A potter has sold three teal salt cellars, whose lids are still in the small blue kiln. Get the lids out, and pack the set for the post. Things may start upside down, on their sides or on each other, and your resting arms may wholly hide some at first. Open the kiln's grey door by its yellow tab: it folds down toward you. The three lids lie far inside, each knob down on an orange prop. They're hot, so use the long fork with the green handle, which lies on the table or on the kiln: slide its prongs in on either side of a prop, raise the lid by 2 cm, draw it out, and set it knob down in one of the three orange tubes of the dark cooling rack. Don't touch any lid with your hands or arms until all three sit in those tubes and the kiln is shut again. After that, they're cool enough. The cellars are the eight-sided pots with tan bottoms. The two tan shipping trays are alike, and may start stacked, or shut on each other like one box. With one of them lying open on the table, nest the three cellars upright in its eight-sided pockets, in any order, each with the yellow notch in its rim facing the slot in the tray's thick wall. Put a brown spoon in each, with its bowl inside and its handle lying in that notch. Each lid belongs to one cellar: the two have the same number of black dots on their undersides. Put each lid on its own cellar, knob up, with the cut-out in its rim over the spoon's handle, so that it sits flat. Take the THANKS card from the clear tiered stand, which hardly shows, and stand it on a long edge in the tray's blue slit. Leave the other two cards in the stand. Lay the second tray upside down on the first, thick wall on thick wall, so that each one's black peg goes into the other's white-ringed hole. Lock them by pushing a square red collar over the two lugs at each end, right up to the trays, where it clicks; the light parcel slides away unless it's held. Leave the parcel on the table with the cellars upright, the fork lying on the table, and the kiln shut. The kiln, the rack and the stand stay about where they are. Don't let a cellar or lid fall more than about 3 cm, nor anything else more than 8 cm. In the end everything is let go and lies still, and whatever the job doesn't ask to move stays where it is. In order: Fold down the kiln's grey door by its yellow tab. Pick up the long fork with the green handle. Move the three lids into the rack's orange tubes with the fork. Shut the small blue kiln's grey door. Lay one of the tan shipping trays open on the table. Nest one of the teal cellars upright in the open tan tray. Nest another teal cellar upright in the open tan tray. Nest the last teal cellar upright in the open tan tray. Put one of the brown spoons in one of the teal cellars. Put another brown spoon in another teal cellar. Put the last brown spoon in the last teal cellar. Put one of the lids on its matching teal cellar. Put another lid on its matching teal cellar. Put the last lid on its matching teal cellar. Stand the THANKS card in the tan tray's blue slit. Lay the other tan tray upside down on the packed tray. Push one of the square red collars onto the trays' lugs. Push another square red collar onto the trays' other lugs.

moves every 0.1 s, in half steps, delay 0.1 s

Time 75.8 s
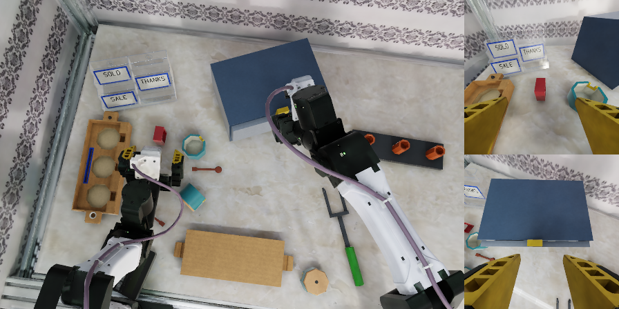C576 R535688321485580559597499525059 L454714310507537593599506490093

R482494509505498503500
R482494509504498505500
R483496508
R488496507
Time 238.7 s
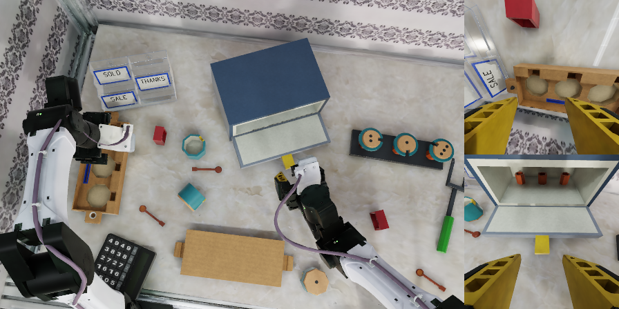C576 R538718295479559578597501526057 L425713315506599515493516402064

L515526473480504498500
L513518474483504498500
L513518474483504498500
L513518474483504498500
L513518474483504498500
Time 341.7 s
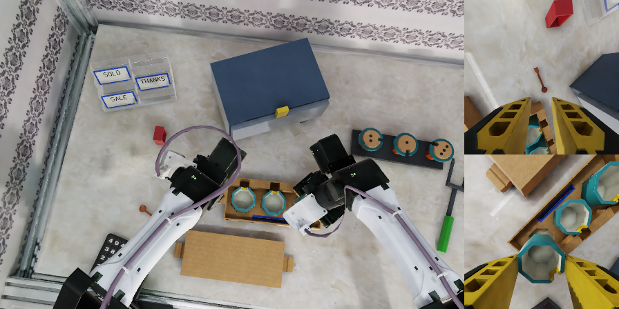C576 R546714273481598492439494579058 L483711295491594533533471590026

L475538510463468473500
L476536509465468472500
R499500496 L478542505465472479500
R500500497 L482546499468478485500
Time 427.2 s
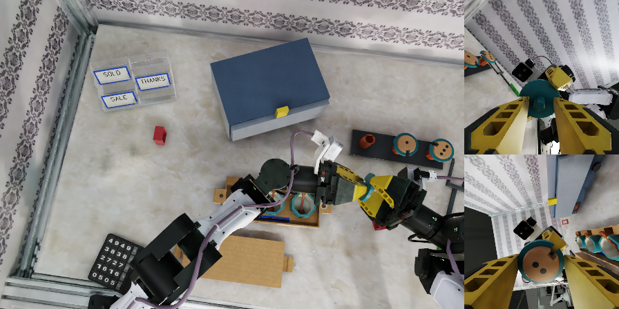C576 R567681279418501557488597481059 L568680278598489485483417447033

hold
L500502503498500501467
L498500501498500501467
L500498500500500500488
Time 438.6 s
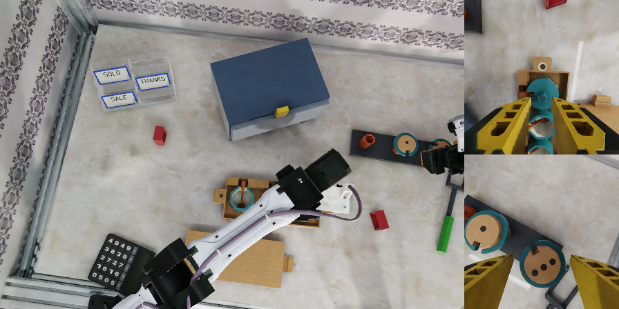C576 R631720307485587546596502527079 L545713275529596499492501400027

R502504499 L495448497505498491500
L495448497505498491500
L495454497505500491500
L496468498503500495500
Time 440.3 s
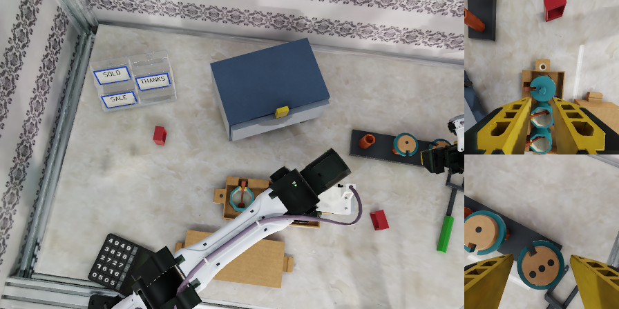C576 R632720307486588546597502526060 L545705274533594502492505400027

R499500498500498500460 L501506502
R499500498500500500460 L501506502
R499500498500500500460
R499490498502500499490 L518484516502502483507
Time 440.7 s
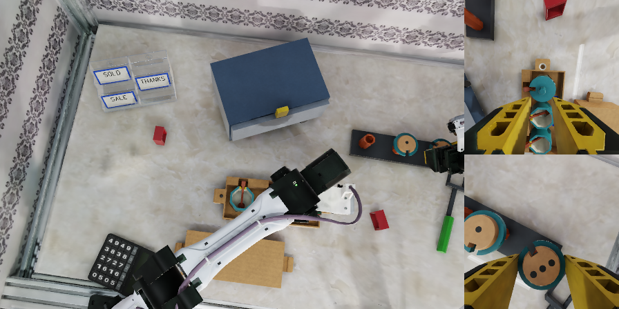C576 R632720307486588546597502526059 L545706274532595501492504400027

R499478498505500496490 L534464534506504465507
R499466498508500497490 L537454540506506449500
R499454498509500495490 L528448545507506438500
R498434497512500496490 L521434539509506431500
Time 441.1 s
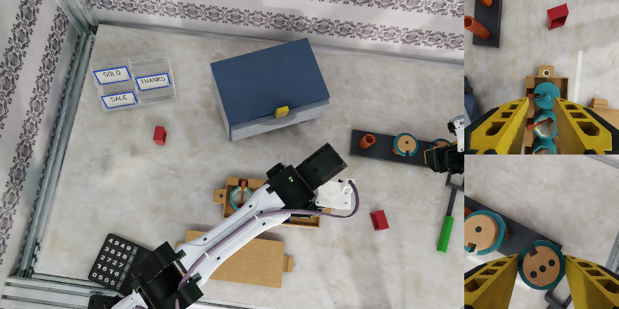C576 R632720307486587547597501526059 L546709278543590499492502400033

R496412495515500493490 L529404540516508424500
R487394493517502499490 L539386540518510417500
R477384490516506508490 L539384540520510415500
R454404488507510525490 L533390538520510418500
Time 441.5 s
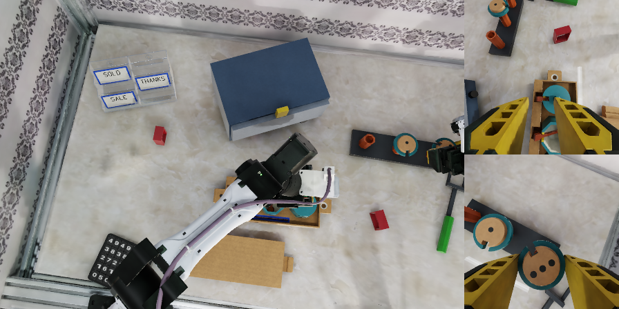C576 R631712306487585551597499526059 L547705283566575499493505400033

R435428482498512540490 L529392536518508420500
R424442484493514549490 L527386535517508418500
R420436489492514555490 L523380533517508418500
R424428494495516555490 L519376531518508417500
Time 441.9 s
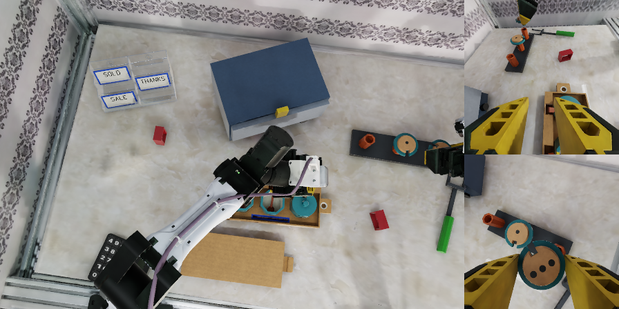C576 R622710303474584547596520519059 L548702289585552500495508400033

R426426497496516557490 L515378526520508418500
R425432496493516556490 L520398522516510424500
R422432495493516556490 L523422520514510430500
R422430498496516557490 L533460510508510453500
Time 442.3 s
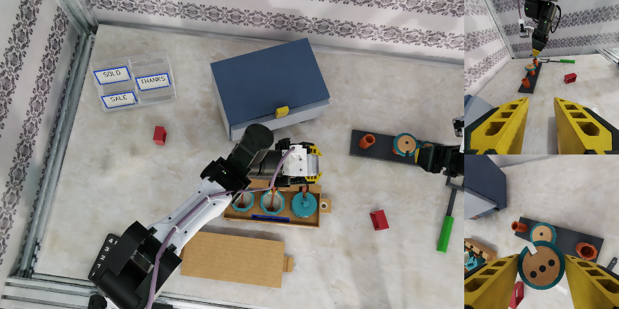C576 R613706302457578546589544509059 L552692294598522501497515401033

R423430497496516557490 L536486500505510473500
R423432492495514558490 L526476495506508482500
R424432491495514558490 L518460496509504485500
R424428494496514557490 L513452494510504484500
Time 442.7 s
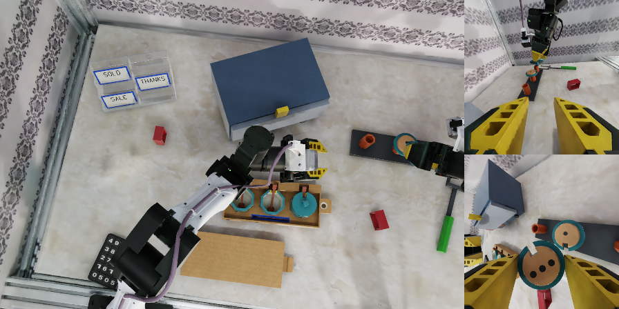C576 R603704301442568545575566497059 L554696296599516499497512401033

R425426496499514557490 L512454493510504487500
R428422499501514556490 L512456493510504487500
R429420500502514554490 L511458491509504488500
R431418503502514554490 L509464493509502488500
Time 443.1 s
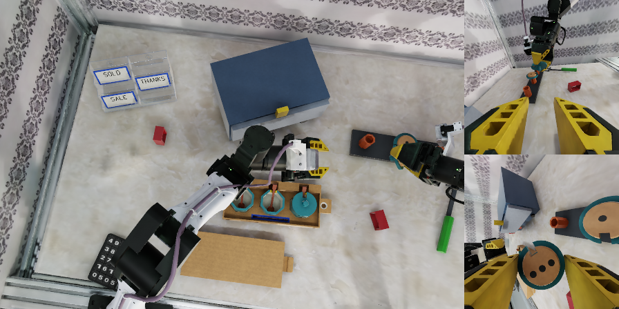C576 R593702299430555546555582486059 L555694296599514498496514401033

R433416505503514556490 L506472495507502492500
R437414507505512555490 L502480499505500493500
R438412508506512556490 L498486501
R438408506508512555490 L498490501
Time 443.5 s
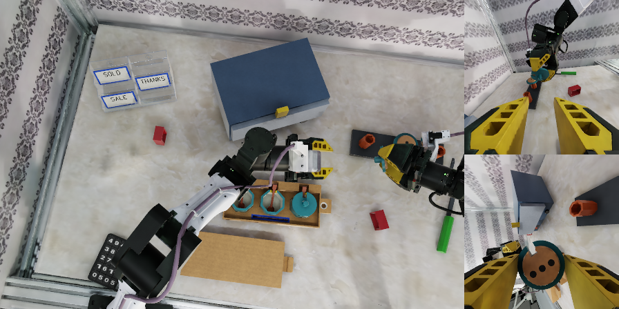C576 R583699298422538549530592475059 L556691295599510497496517402033

R440404504509510554490 L497496500
R458406508514506537490
R465408507516506533490
R470416504517506528490
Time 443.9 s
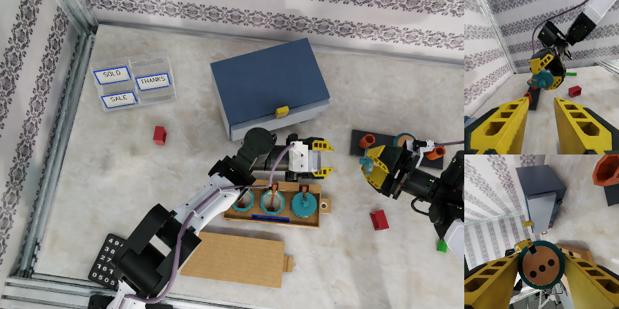C576 R575696297419523554507595469059 L556691295600510497496517402033

R466426496513504526490
R472430500515502519490
R481436502517500512490
R487446500516500508490
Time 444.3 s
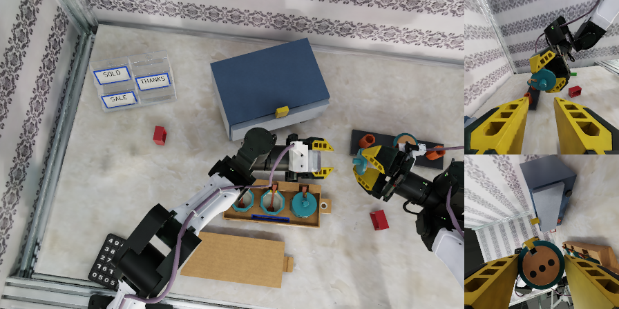C576 R570694296418515555495594467059 L556691295600510497496517402033

R490458497512500506490
R488468494510500503490
R488472494508500504490
R488476494508500501490
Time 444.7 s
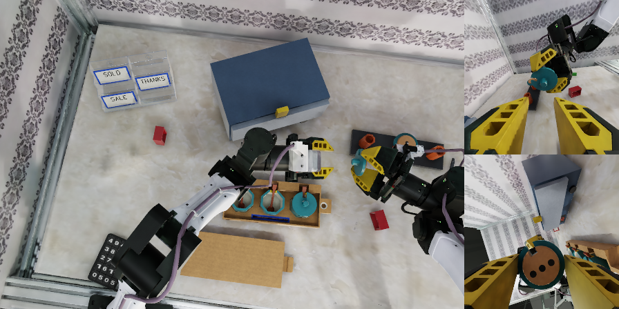C576 R569694295417513555492594466059 L556691295600510497496517402033

R492472499510500500490
R495468504512502499490
R497466505512502499490
R498468504513502497490
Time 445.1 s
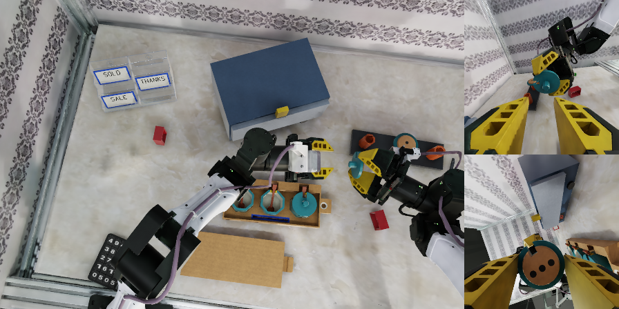C576 R568694294417512555491593465059 L556691295600510497496517402033

R498468504513502497490
R499468506513502497490
R499470506512502499490
R501474504509502498490
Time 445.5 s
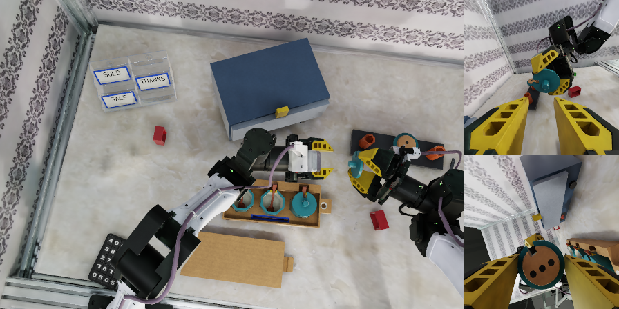C576 R568693294417511555491594467059 L556691295600510497496517402033

R501480504507502499490
R500490503
R500496503
hold
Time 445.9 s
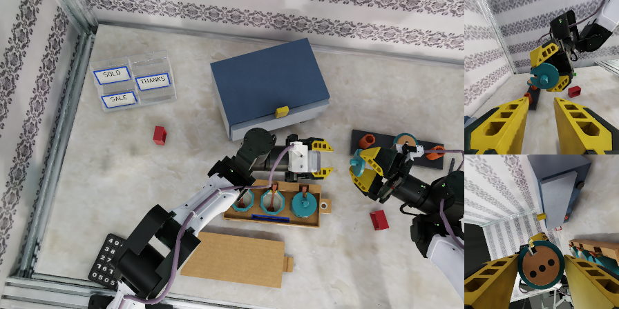C576 R567690294417510556491595471059 L556691295600510497496517402033

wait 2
L516494495502506496500
L531488488505512491500
L531488491507510489500
L541490488507514489500
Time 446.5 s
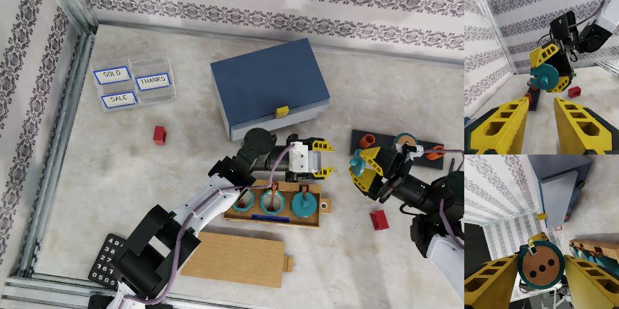C576 R567690294417510556491595470059 L557688294600507497495519402033

L544508488504514492500
L544522491502514496500
L542530492500512497500
L536530494499510498500
